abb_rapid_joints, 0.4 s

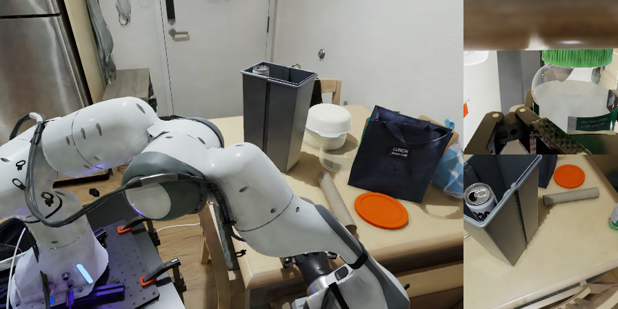R joints -46 64 -8 -79 70 68 -150, 520 -244 63, 36 93 0, -93 36 1, 78. Camera 71 -614 683, 45 69 -56, 84 -54 0
MoveAbsJ [-46.1,64.5,-7.8,-79.5,69.9,68.3,-150.2], vmax, fine, tool0;
g_MoveTo 77.8;

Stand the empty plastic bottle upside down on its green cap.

MoveAbsJ [-46.4,65.4,-7.7,-77.7,69.2,67.4,-150.0], vmax, fine, tool0;
g_MoveTo 68.0;
